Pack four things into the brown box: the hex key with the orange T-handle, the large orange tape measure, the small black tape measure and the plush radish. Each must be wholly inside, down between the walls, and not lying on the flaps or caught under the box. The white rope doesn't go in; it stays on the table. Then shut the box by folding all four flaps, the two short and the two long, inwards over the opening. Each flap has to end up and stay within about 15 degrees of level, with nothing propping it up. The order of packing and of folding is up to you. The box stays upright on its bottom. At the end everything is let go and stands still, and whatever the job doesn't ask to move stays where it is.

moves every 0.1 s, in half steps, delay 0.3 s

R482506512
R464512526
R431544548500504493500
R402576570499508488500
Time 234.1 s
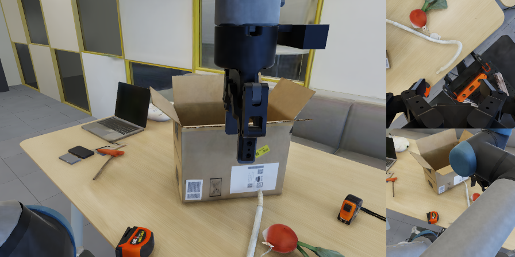C524 R516544331501600498504498400085

R381604584499510481500
R366622591500512478500
R360632596499514477500
R355640596498514475500
R364654588498514475500
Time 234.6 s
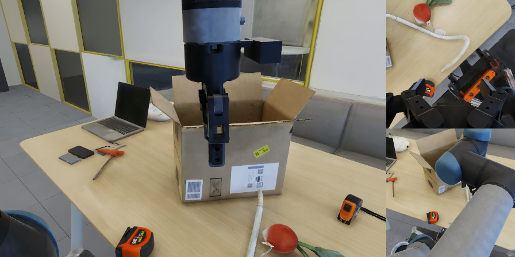C524 R506551340505600498501498400085

R371668581499514474500
R380680572499514474500
R386686566499514474500
R389690564499514474500
R391692560498514475500
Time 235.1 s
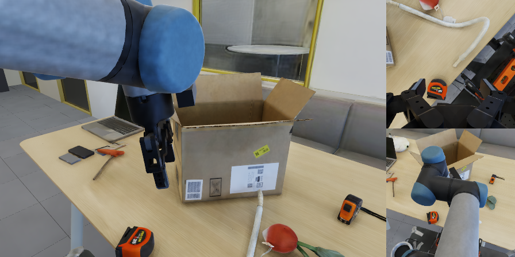C524 R487572354518598497493498400085

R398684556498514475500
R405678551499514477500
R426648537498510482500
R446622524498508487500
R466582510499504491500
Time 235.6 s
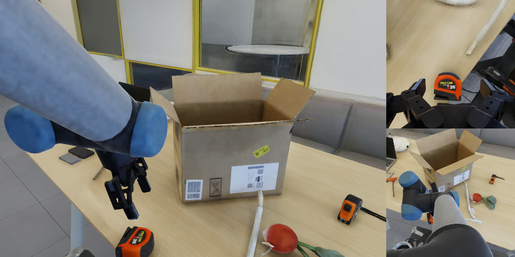C524 R471599365531595495486500401085

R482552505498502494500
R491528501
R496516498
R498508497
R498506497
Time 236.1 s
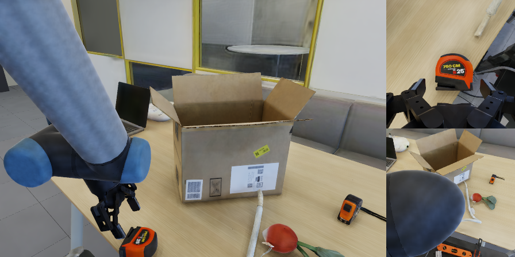C524 R463616370537593494482501402085

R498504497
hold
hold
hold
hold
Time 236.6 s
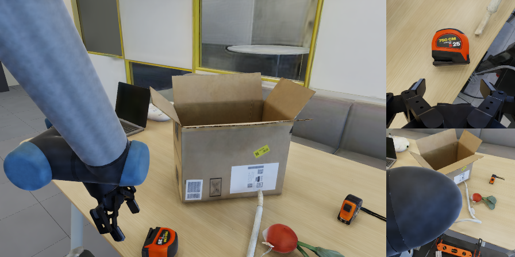C524 R463617370538592493482500402085

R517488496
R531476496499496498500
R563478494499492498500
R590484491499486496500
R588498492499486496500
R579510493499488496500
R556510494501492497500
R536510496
